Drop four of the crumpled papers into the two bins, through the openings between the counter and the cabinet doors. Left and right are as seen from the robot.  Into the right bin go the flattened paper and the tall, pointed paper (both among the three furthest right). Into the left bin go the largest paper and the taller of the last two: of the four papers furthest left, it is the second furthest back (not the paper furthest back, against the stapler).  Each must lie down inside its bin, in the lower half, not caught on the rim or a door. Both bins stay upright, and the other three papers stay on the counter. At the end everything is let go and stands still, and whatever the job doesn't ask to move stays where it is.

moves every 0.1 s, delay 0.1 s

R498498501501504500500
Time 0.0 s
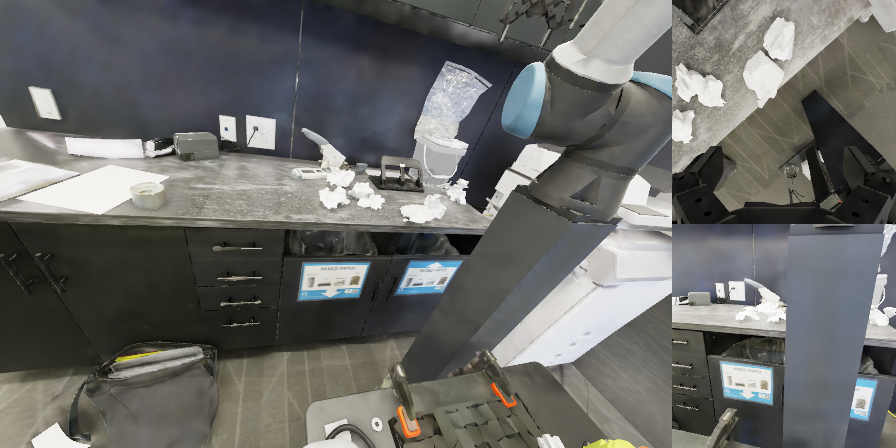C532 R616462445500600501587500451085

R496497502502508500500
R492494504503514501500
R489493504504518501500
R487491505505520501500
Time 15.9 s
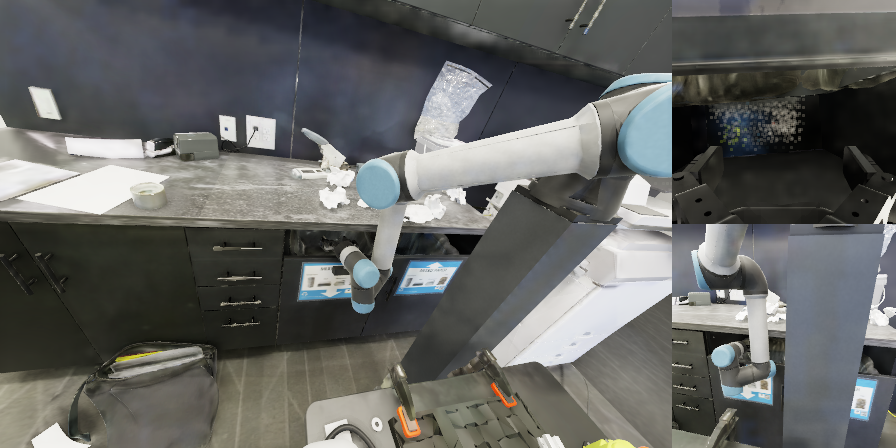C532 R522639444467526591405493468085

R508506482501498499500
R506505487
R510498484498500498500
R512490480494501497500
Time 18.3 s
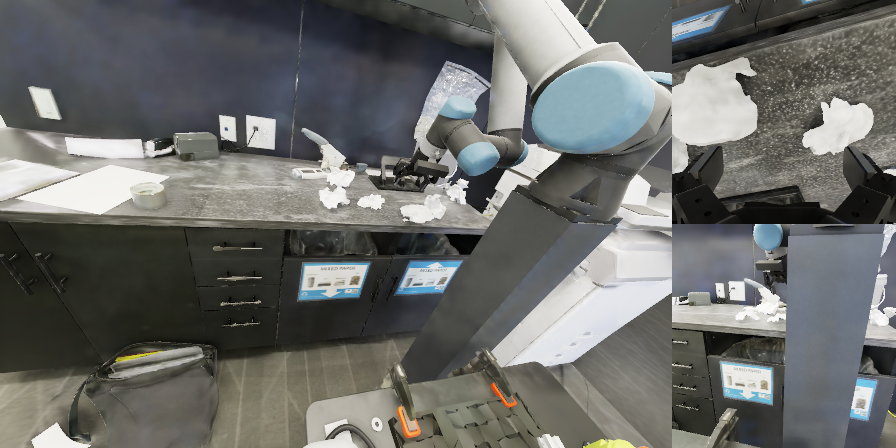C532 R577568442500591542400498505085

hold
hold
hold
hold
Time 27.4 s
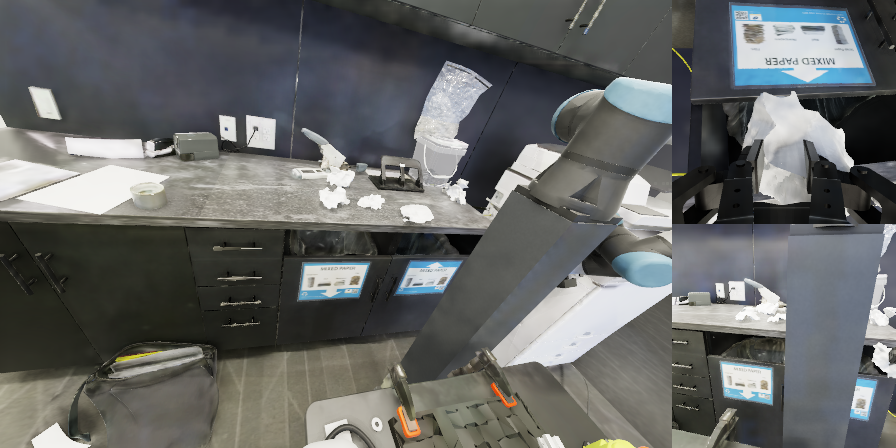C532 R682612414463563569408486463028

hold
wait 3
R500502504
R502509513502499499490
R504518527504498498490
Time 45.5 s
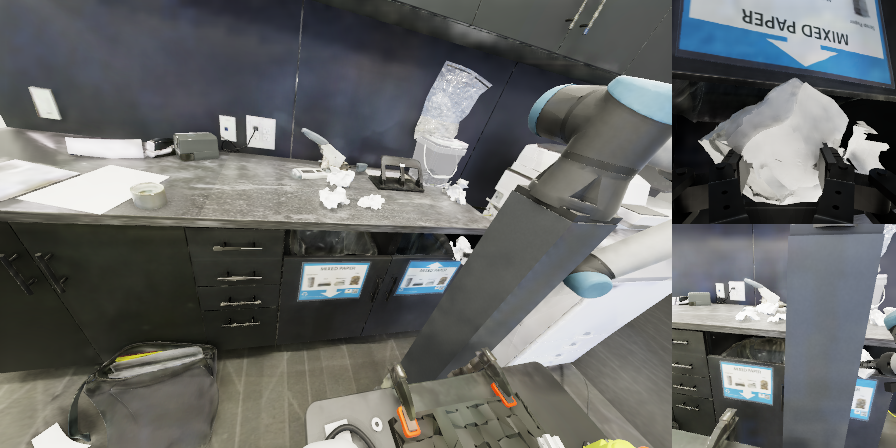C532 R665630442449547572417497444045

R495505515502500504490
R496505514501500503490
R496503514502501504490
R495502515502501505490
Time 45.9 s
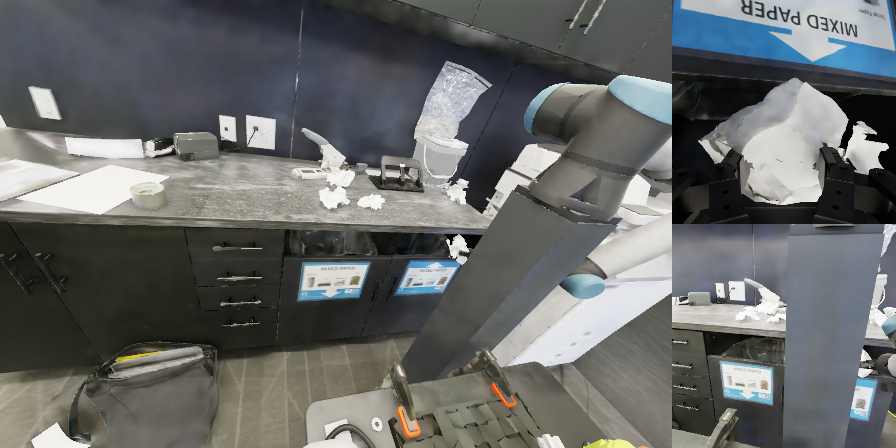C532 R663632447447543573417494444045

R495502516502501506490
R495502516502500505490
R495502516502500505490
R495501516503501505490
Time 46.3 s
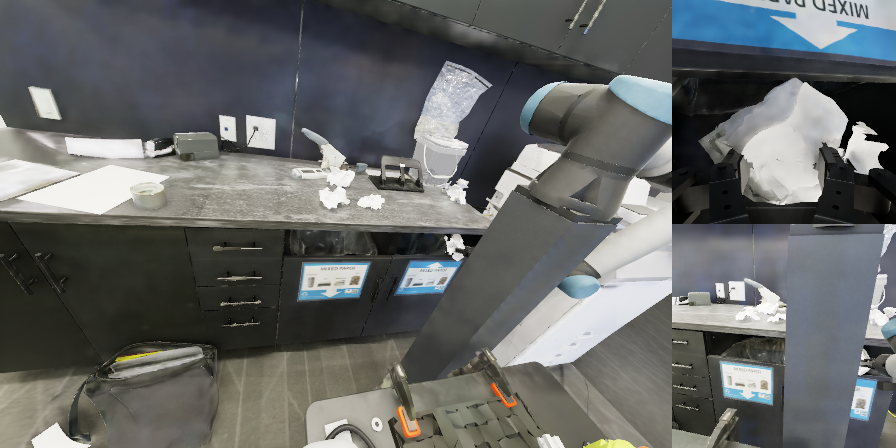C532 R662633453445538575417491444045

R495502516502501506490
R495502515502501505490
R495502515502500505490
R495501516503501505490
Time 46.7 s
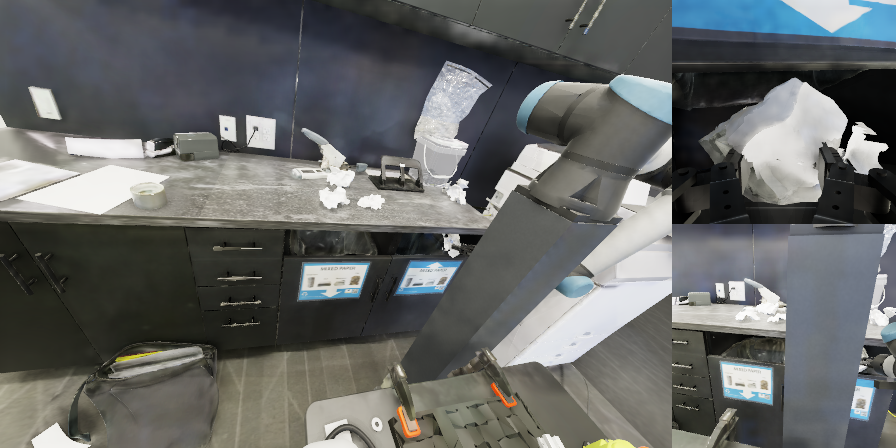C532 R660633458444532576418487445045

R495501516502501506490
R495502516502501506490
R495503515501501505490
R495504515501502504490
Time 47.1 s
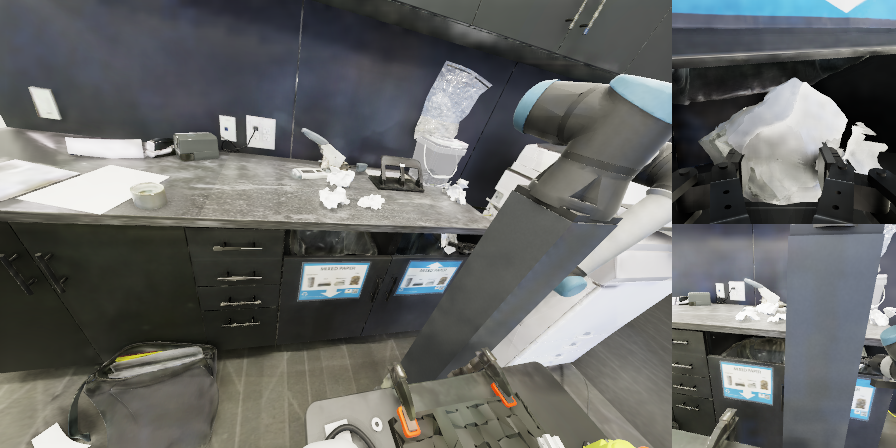C532 R659634464443526578418483445044

R495504515500503504490
R495503514500503504490
R495506513497506502490
R495508512495508500490
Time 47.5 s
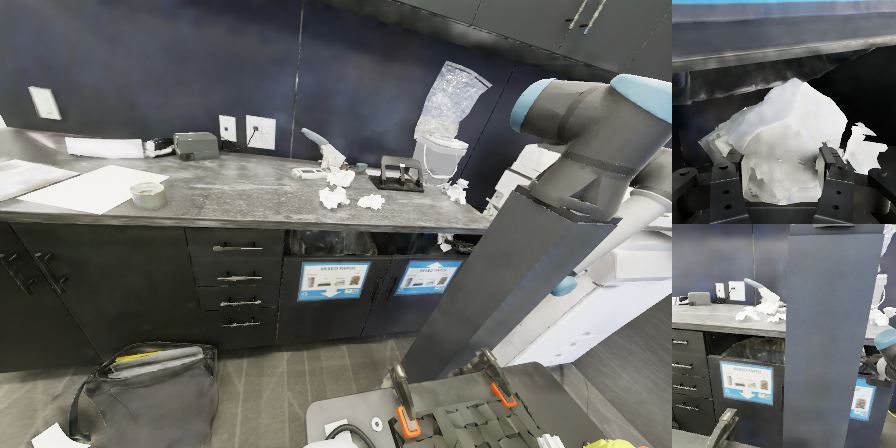C532 R658636470445524580417479449044

R494510512493510500490
R495507509495508500490
R495508508495508500490
R495508508495508500490
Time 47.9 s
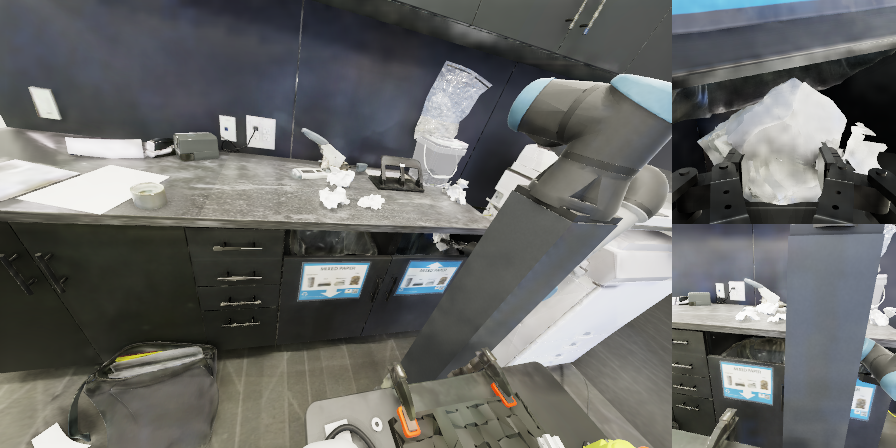C532 R656638473454530583412476460044

R494508509494508500490
R495507508495507500490
R496506507496506500490
R496506506496506500490
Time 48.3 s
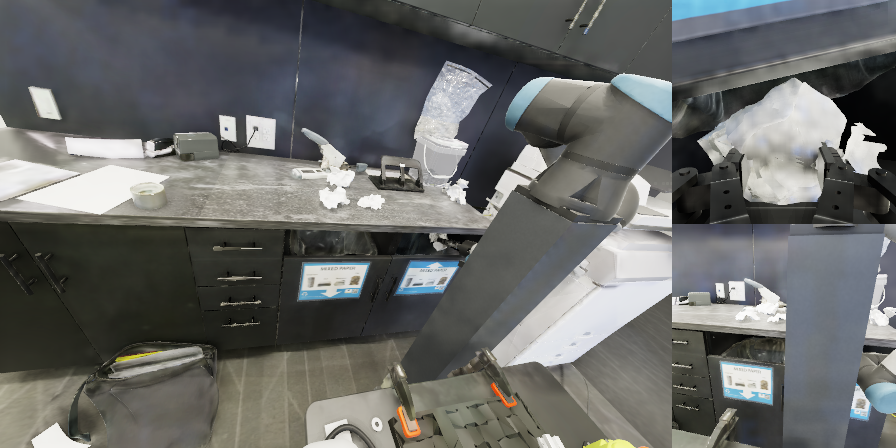C532 R655641477462536585408474470044

R496505505496507500490
R497505505495507500490
R497505505496507500490
R497504505496505500490
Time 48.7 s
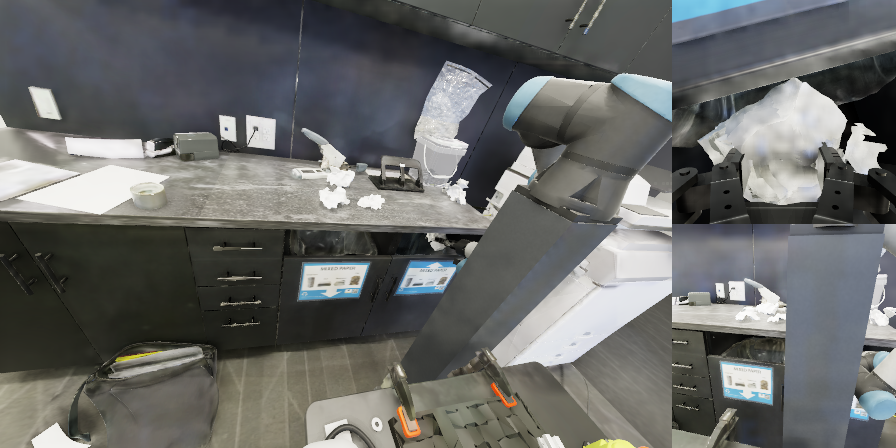C532 R654643479470540586406473480044

R497504503497504500490
R498503503498502500490
R499503503
R498502502
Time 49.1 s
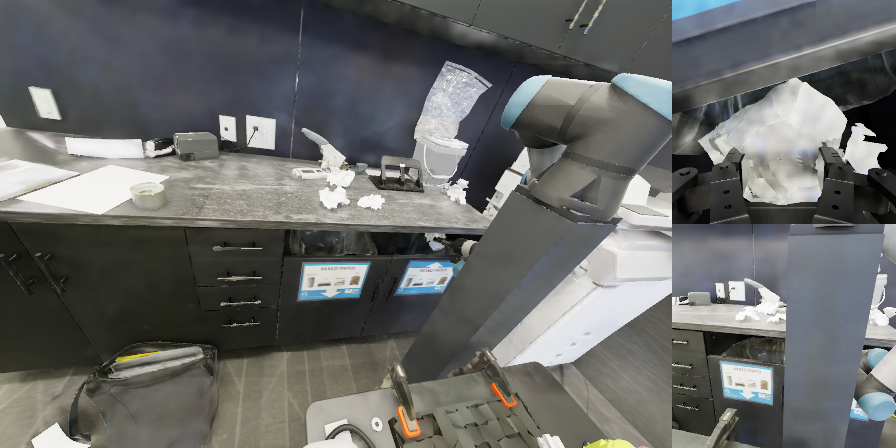C532 R654644480474543586405473485044

R498502502500500500540
R498502502500500500540
R499501501500500500540
R499500499500500500531
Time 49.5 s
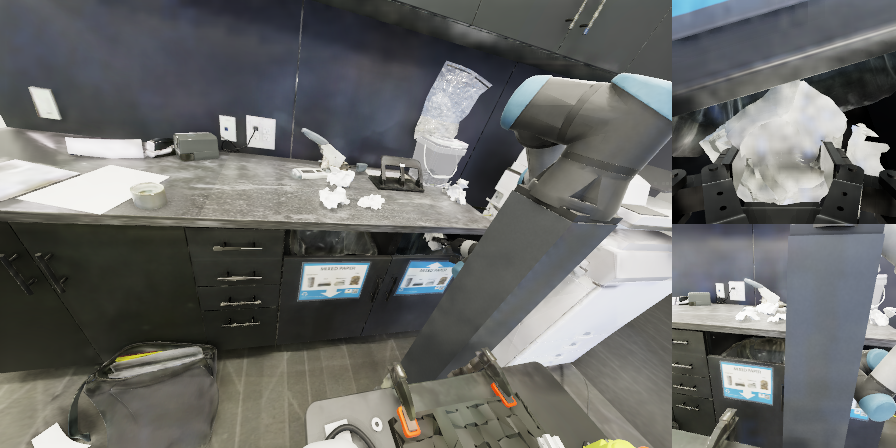C532 R653645481474543586405473485067

R499499499500500500518
R499499499500500500505
R500496495
R502494492
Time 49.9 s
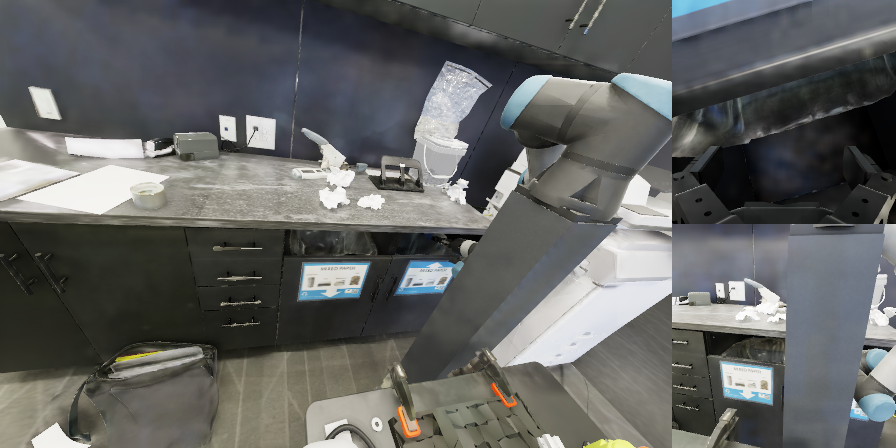C532 R653645481474543586405473485085

R502494493
R502497498
hold
R502499501
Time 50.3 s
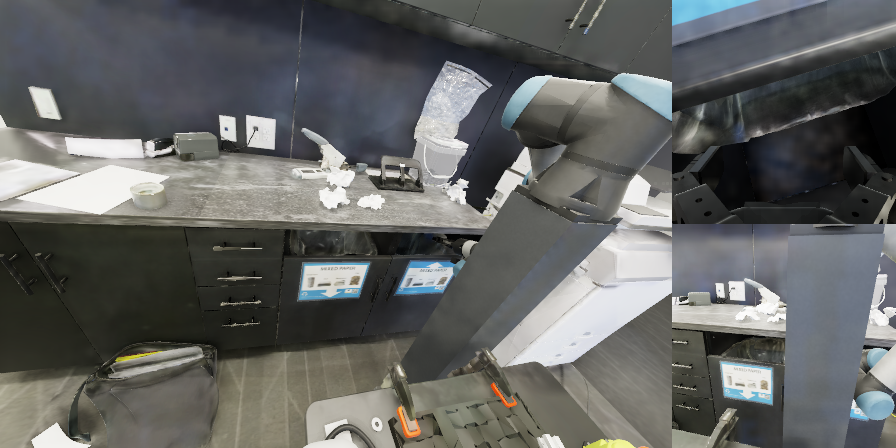C532 R653643478474543586405473485085

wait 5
R503498495502496499500
R506497490503492499500
R507496488504490498500
R508496488505490498500
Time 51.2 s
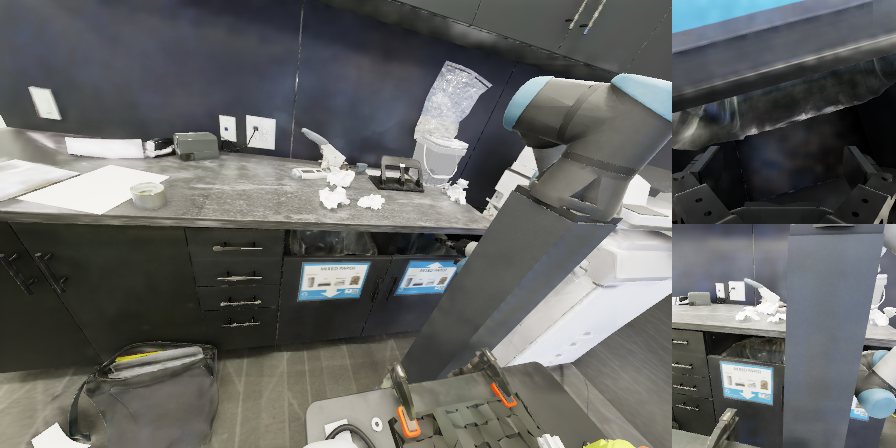C532 R655643476469541586406474478085

R508496488505490497500
R508496488505491498500
R507496488504491498500
R508497487505490498500
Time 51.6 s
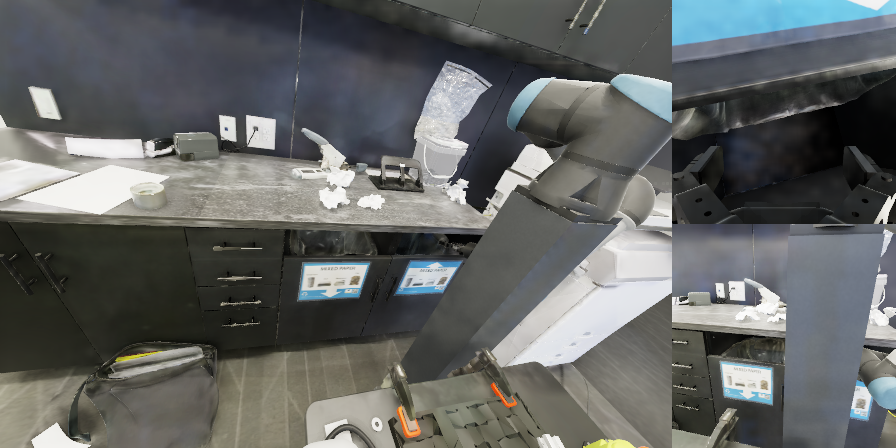C532 R657641472459537583409478466085

R508496488505490497500
R508497488505490497500
R508497488504490498500
R508497488504490498500
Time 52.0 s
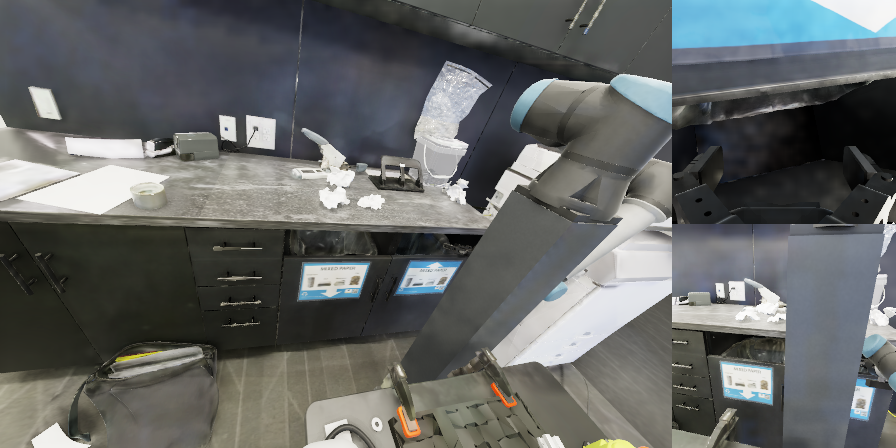C532 R660640468450533580414482453085

R508490485500495498500
R509484482497501497500
R515473472492505497500
R519466465490507496500
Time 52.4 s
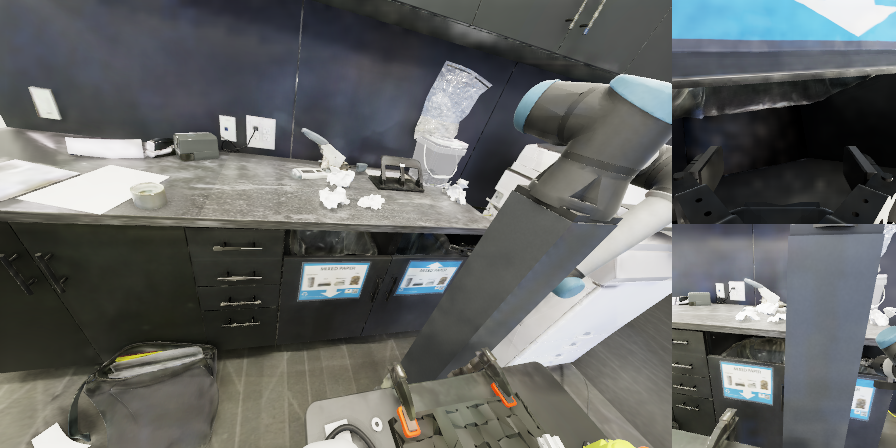C532 R663636462447535577415484449085

R522460460488507495500
R521460460488508495500
R521460459488507495500
R521460459488508496500
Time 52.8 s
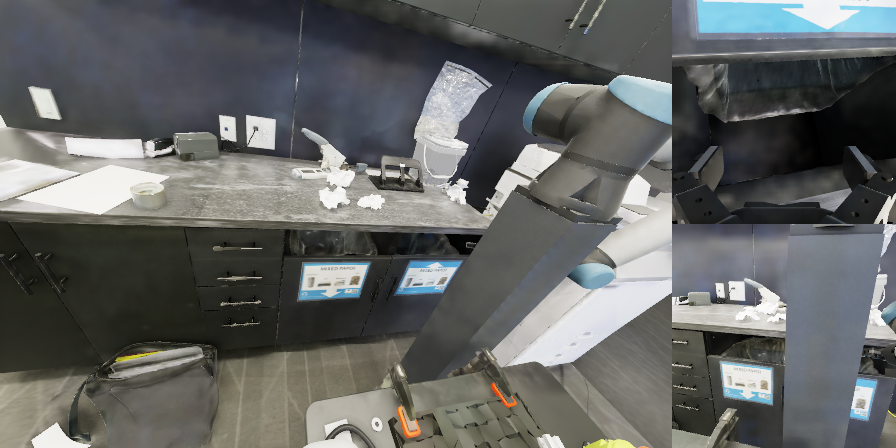C532 R671621447457549576410483460085

R517461477487505495500
R513462496486503495500
R506464524485499495500
R502464538485497496500
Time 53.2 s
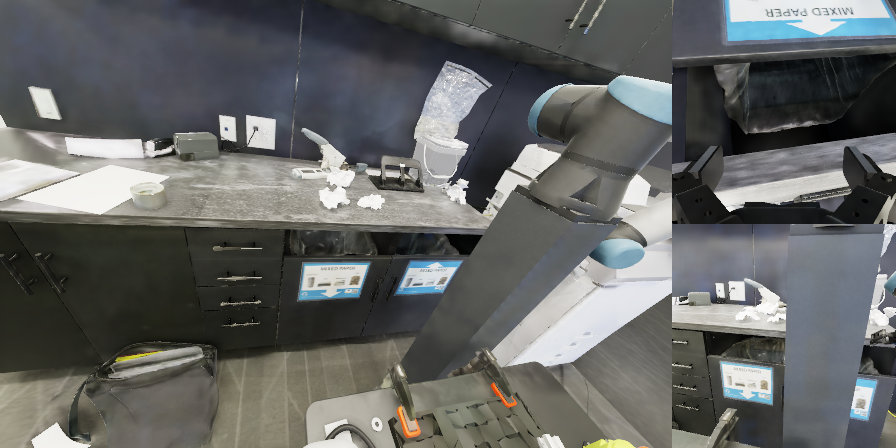C532 R677607441465564568407483468085

R498465549484496497500
R498465548484496496500
R499465549484496496500
R500465548484496496500
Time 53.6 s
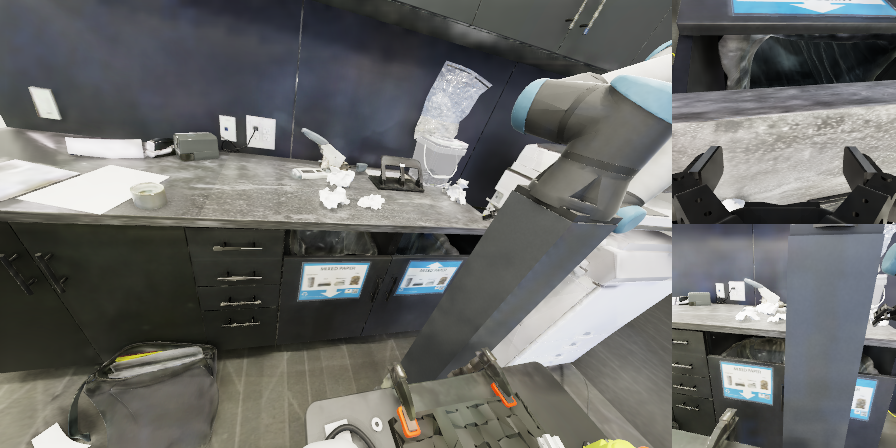C532 R676592460465579550408480467085

R500465549484496496500
R499465549484496496500
R499464549485496496500
R500464549485496496500
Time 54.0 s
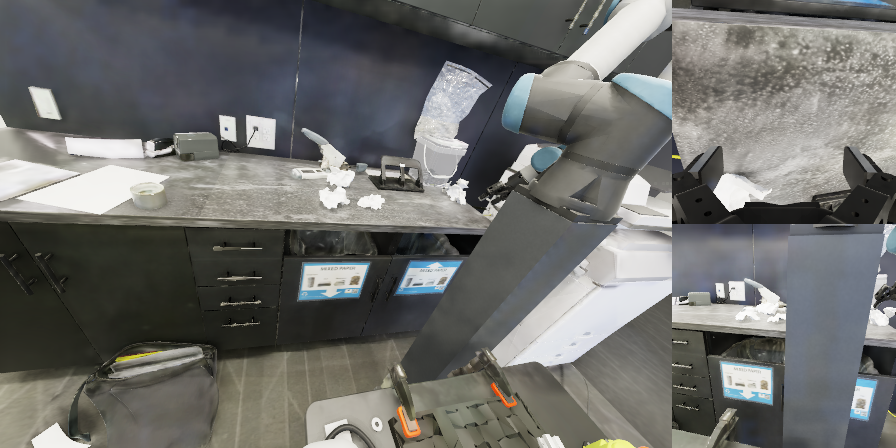C532 R676581475467588533408478467085

R500477531491497497500
R500490514496499498500
hold
hold
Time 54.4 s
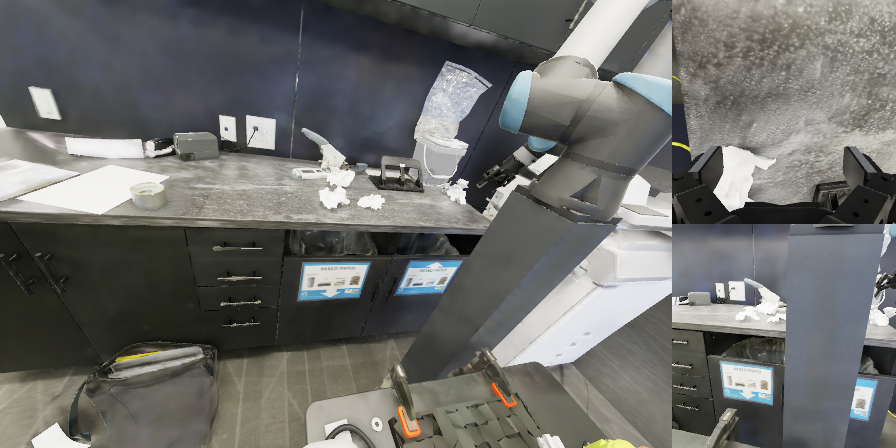C532 R676574485469592523408478467085

hold
hold
R503503510500499498500
R509508535502498494500
R513515567505497489500
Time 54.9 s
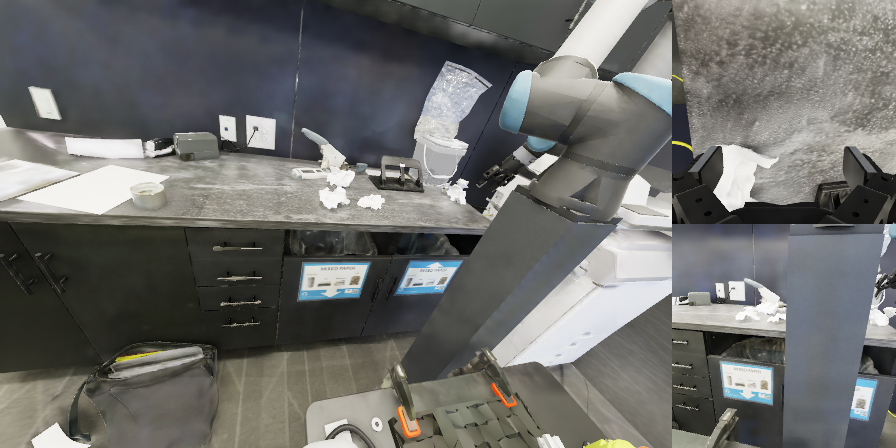C532 R677574488471593523408479466085

R509518587507497486500
R501516586507497487500
R496511561505498491500
R497506529503499496500
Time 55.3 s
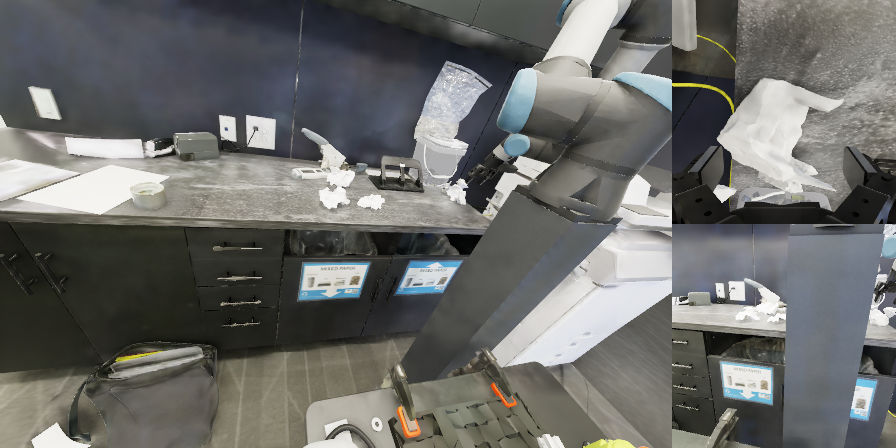C532 R679579519486594531408499462085

R499504506
R499503499
R499503499
R499503499
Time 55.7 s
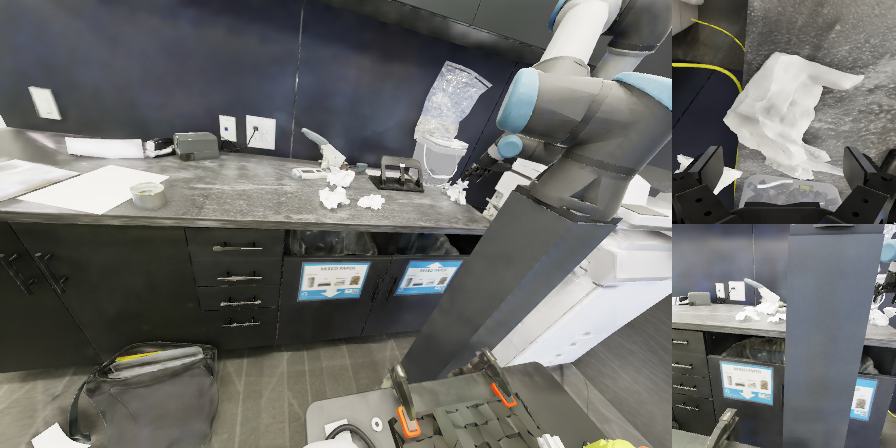C532 R679580521487594532408500461085

R499503498
R499502499
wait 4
R502505503
R503510506
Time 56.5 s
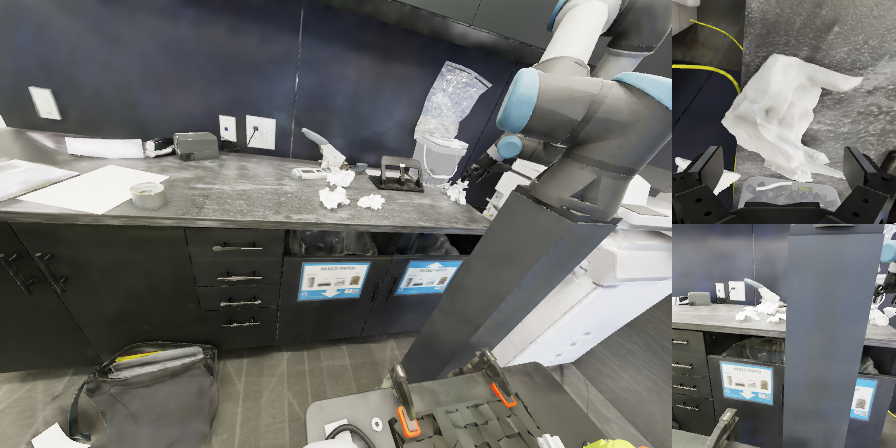C532 R679580521487594532408500462085

R504513508
R504513508
R502514506
R501515504
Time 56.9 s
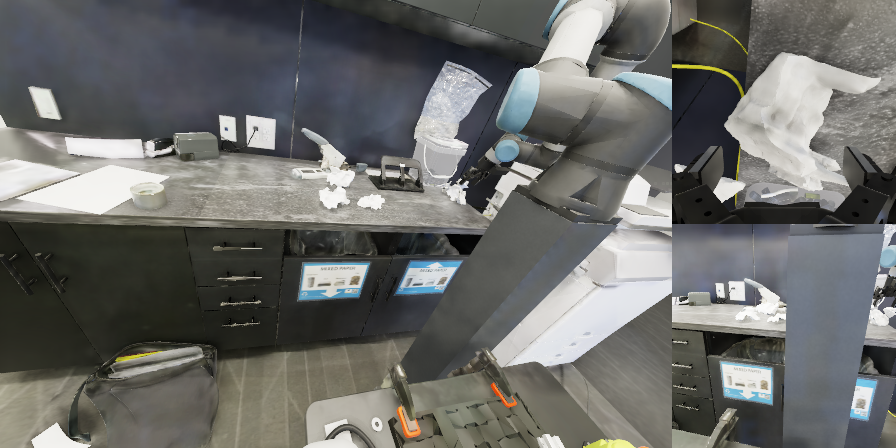C532 R680585524487594532408500462085

R499516502
R500515503
R500513502
R500511502
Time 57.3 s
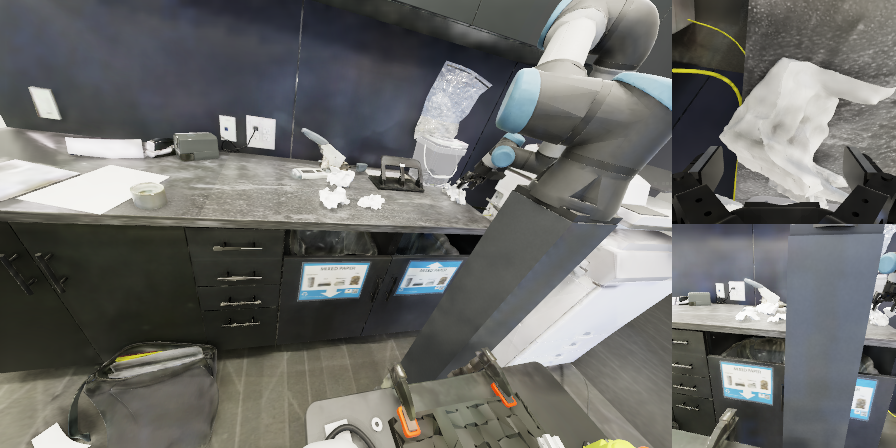C532 R680591524486594532408500462085

R500510502500500500492
R500511502500500500492
R500511502500500499482
R499511501500500499490
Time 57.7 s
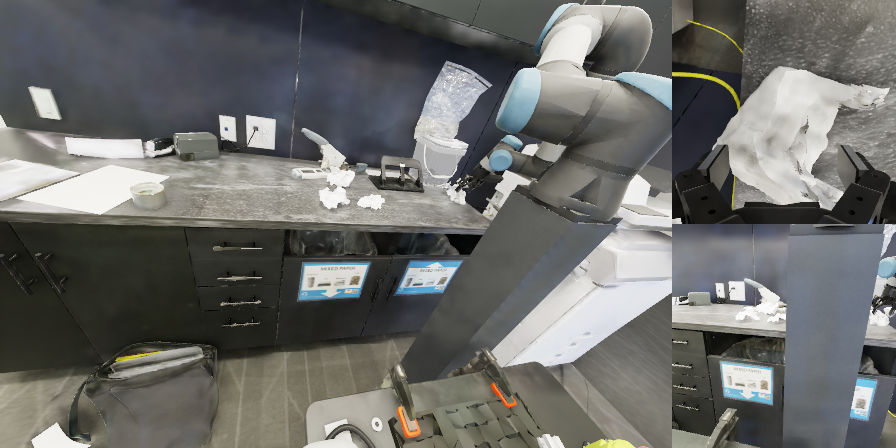C532 R680595525486594531408499462076

R500510502500500500481
R500510501500500500490
R500507501500500500480
R500504500500500500491
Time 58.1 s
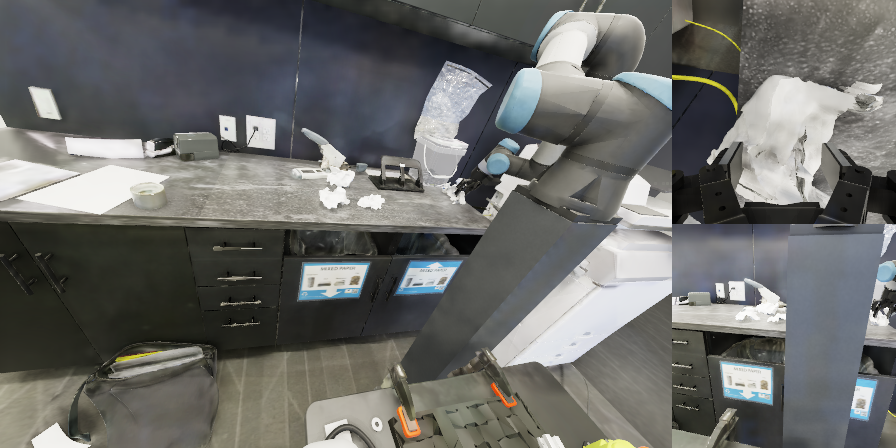C532 R680598525487594532408500462056

R499501500500500500460
R499501499500500500460
R499500498499500500460
R499500498499500500469
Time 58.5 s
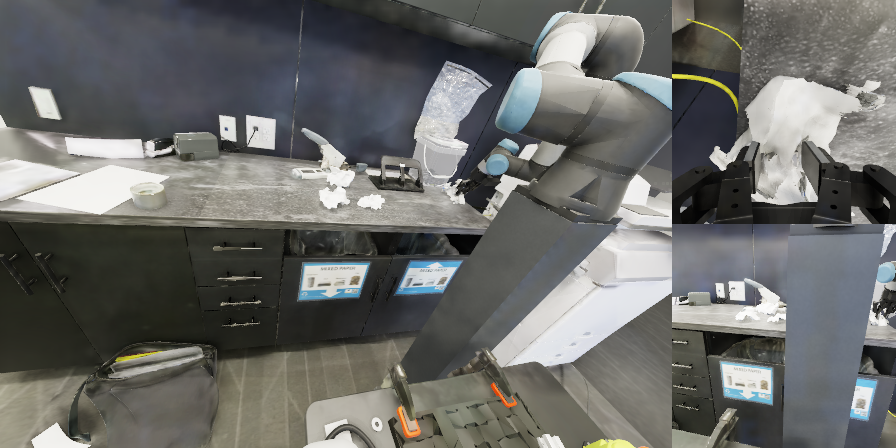C532 R680598526487594532408500462030

R500500498499500500471
R500500499500500500471
R500500499500500500471
hold
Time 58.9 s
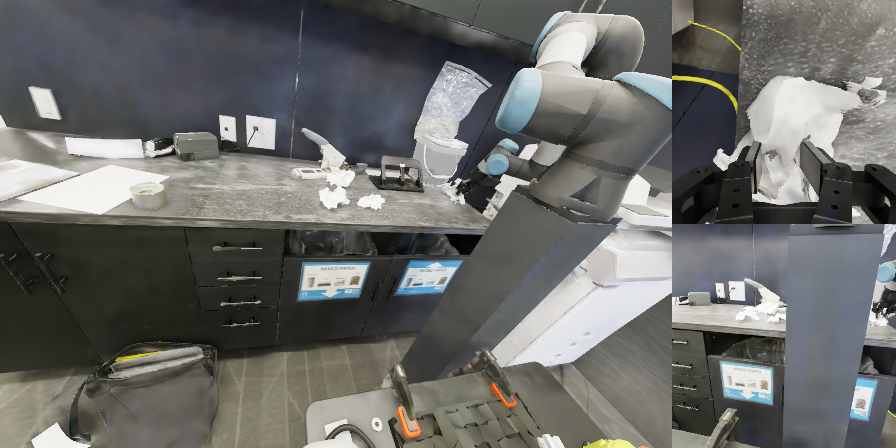C532 R680598525487594532408500462029

R501491491
R503482484
R502467474501501500490
R500458469502502500490
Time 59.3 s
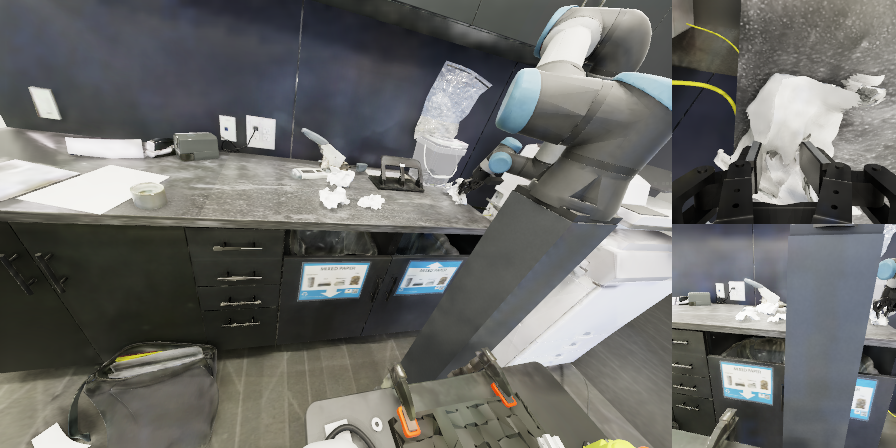C532 R680595521487594531408500462028

R484455468505507498490
R470458472508511496490
R460461475510514496490
R460461475511514496490
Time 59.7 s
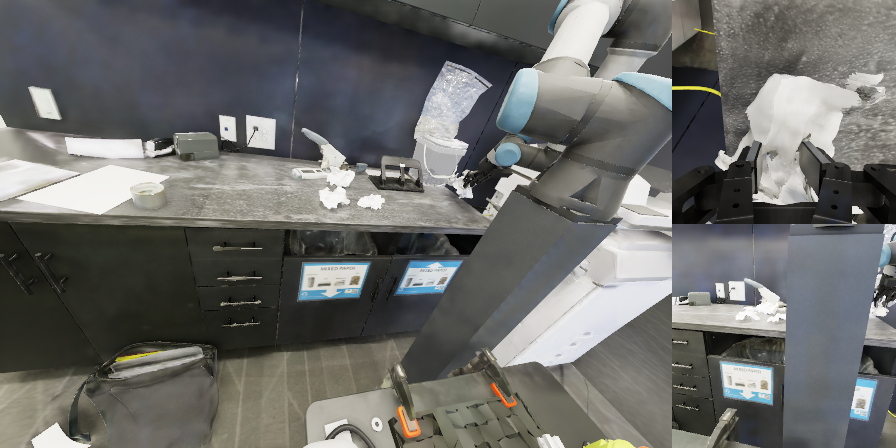C532 R673580510493592538404504471028

R460461474511514496490
R459461474510514495490
R459460474510514496490
R459461474510514496490
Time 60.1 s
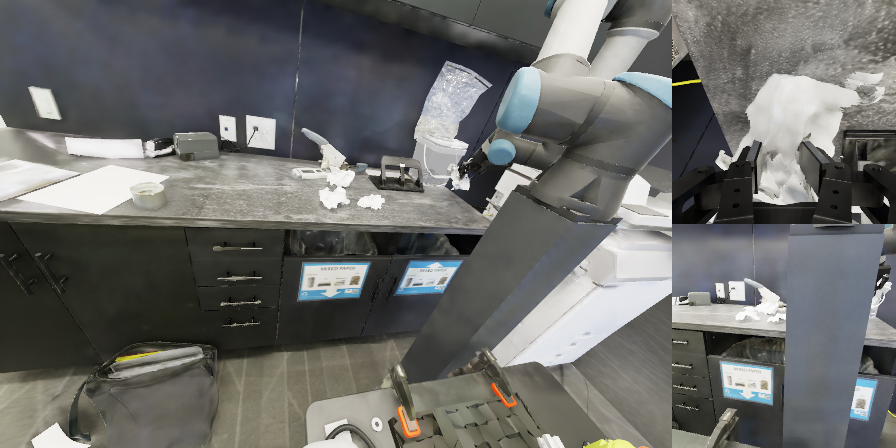C532 R658567499505587550401512490028

R459461473511514496490
R458461473510514496490
R459461473510514496490
R459461474510514496490
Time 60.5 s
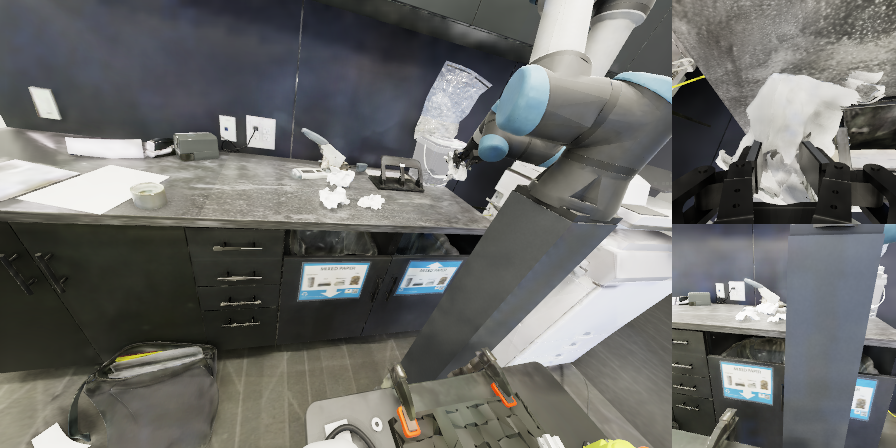C532 R642554489519579558402517510028

R459461473511514496490
R458461473511514496490
R458461473511514496490
R458461473510514496490
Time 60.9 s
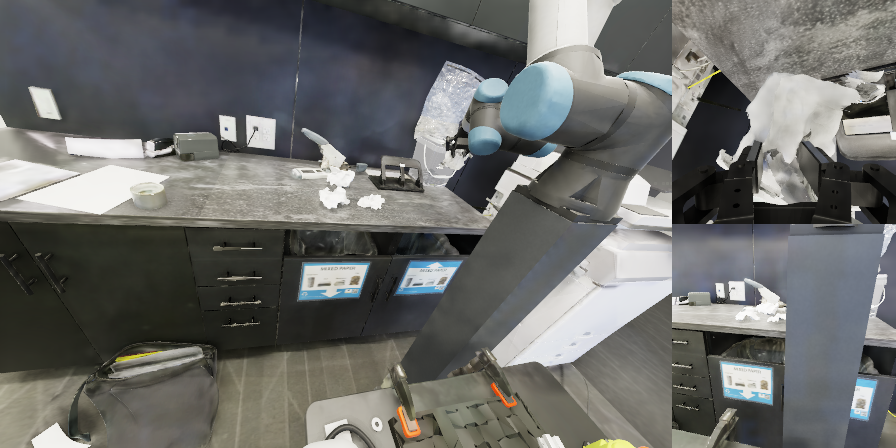C532 R627540479534570563406519530028

R458461472510514496490
R458461472510513496490
R473475483507508498490
R489488494504503500490
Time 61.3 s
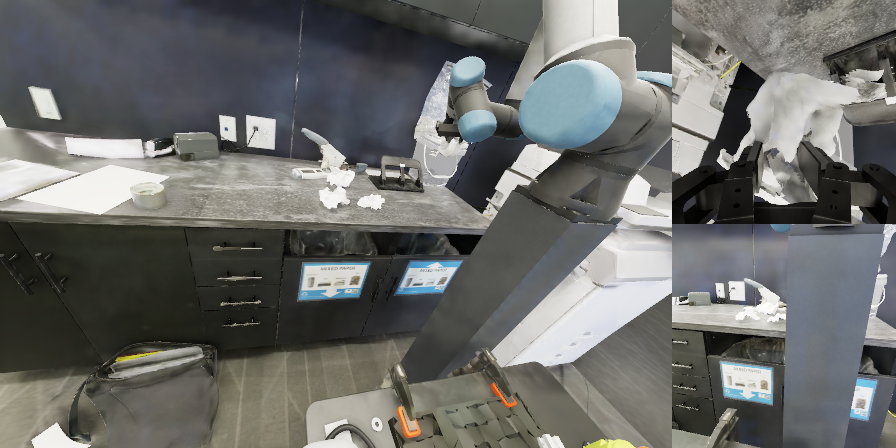C532 R612527468548560564414519547027

hold
hold
hold
hold
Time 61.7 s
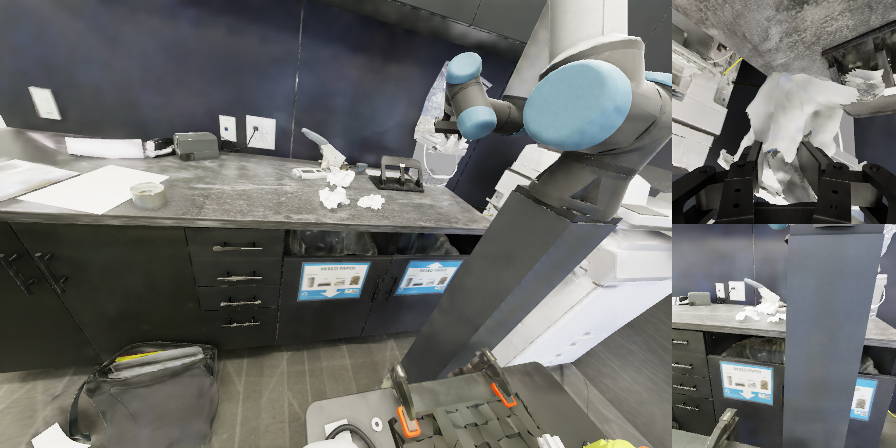C532 R611526468549559564414518549027

R495501500
R482508500501497501490
R462519500501494503490
R442532497502491505490
R424543490502489507490
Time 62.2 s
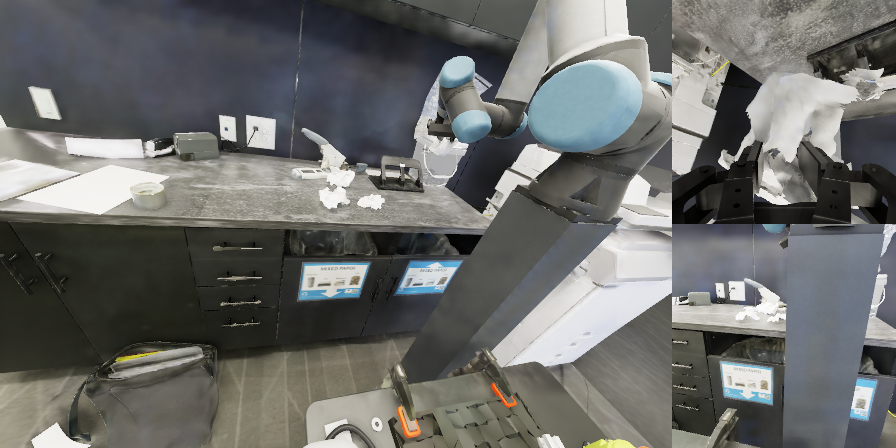C532 R602530468544560567412515545027

R411553479503486508490
R403562465503484509490
R401570448502483509490
R406576431501483510490
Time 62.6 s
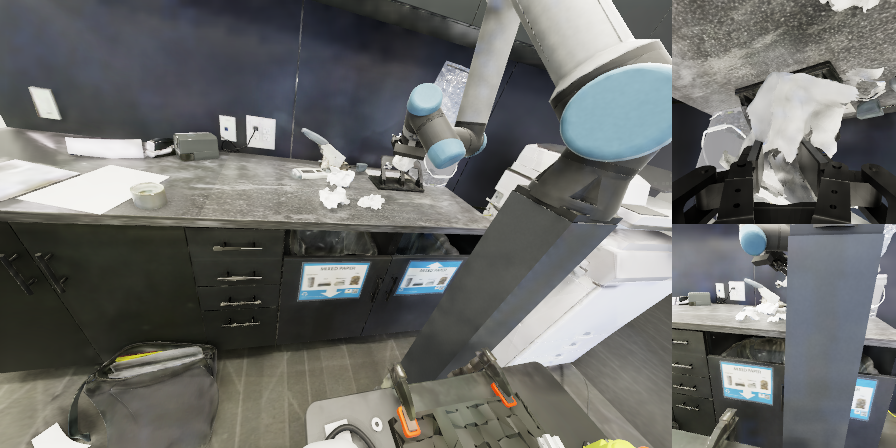C532 R565553456522561576403503526027

R415580417500482510490
R430582406500482510490
R447581400499483510490
R465577400499484509490
